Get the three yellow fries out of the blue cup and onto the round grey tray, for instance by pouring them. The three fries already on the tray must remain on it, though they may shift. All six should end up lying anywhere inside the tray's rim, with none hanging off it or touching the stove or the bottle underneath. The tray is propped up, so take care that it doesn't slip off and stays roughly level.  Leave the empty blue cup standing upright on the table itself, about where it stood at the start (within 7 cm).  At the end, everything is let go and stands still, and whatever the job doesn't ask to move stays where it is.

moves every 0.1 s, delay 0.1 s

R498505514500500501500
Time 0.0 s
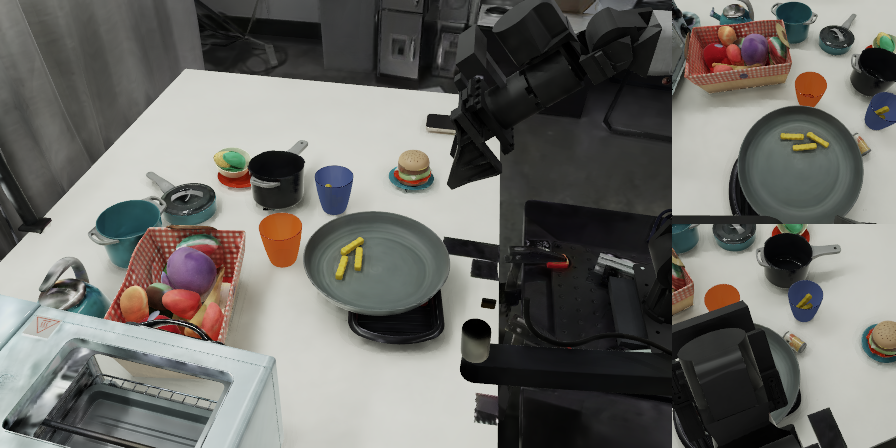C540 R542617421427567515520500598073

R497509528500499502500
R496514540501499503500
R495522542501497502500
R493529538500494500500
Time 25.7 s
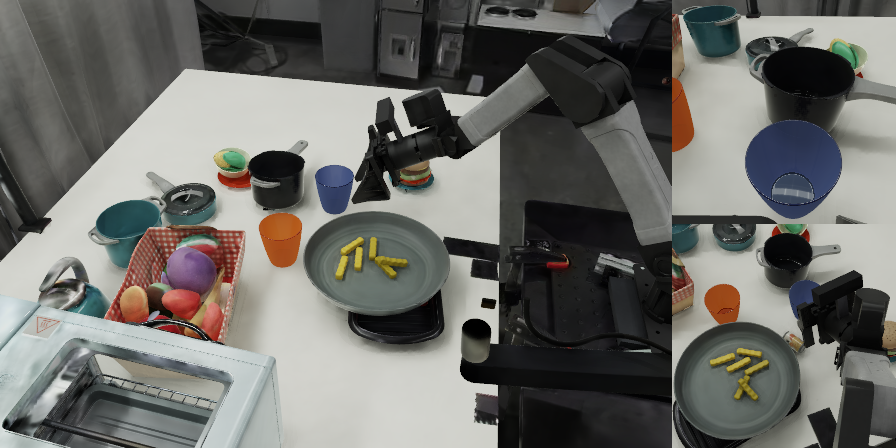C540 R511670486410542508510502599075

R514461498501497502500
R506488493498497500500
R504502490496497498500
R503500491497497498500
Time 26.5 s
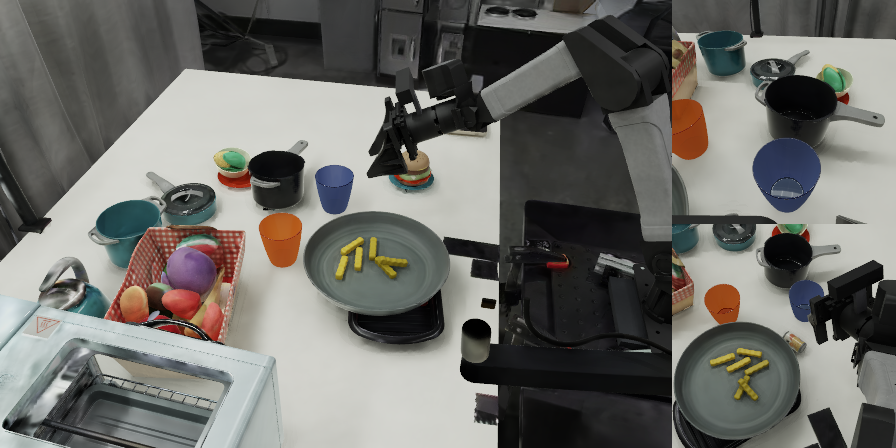C540 R517659487409540507508502600075

R499491502
R498491502
R498491503
R498491503
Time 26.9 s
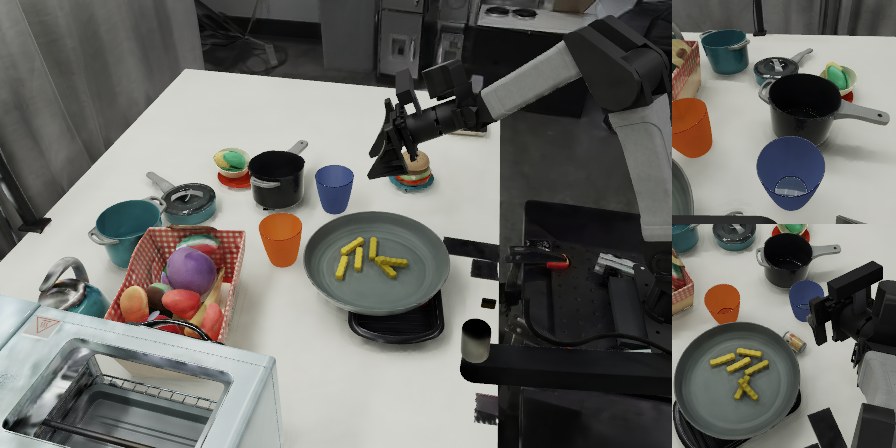C540 R517659486409541506508503600075

R498492503
R498494502
R498496502
R499498502
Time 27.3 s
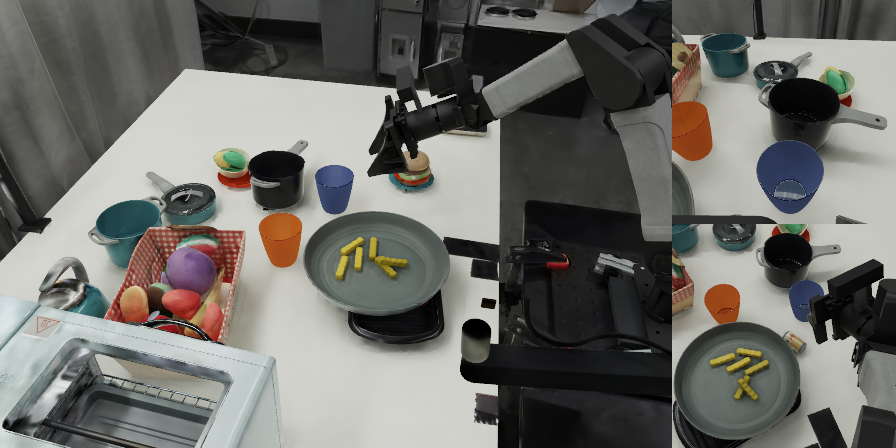C540 R517657486409540506508502600075

R499498502
R499499502
R499499502
hold
hold
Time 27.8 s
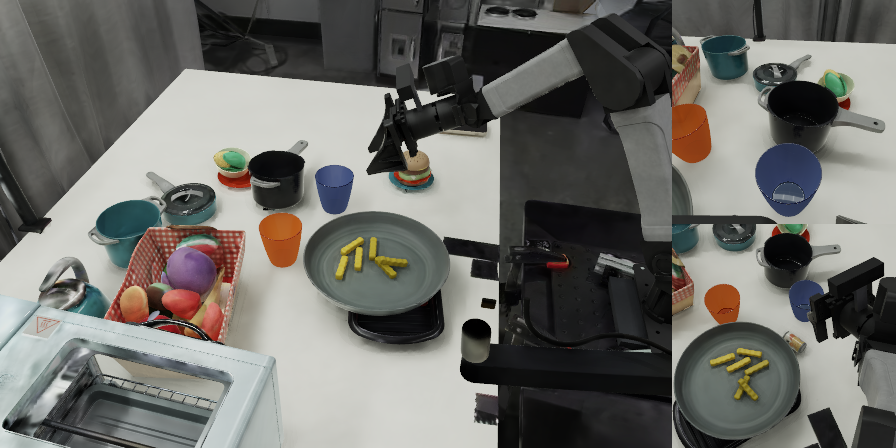C540 R516656487408539506507502600075

hold
hold
hold
hold
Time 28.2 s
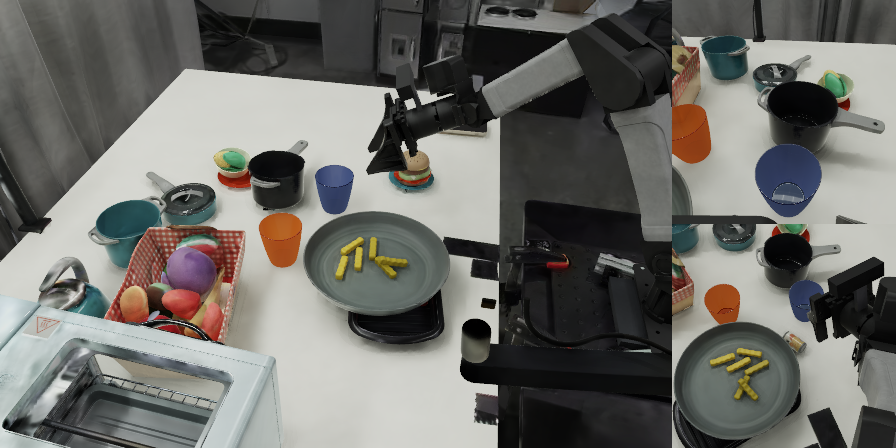C540 R516656487408539506507502600075

hold
hold
hold
hold
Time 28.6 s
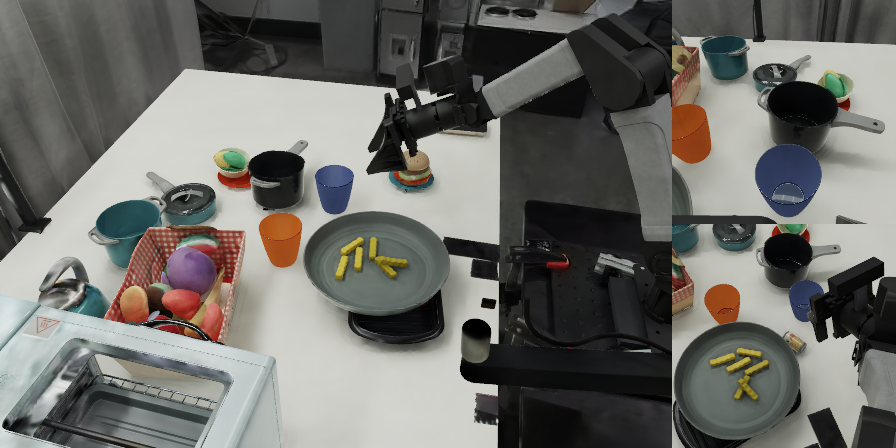C540 R516656487408539506507502600075

hold
hold
hold
hold
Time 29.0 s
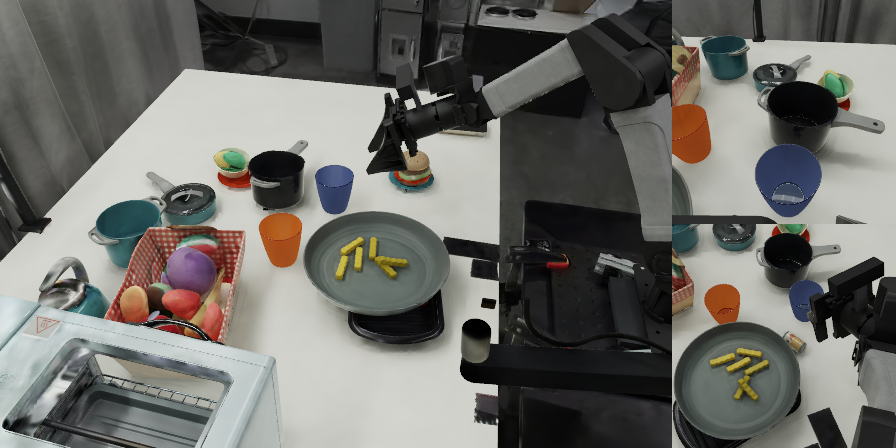C540 R516656487408539506507502600075

done
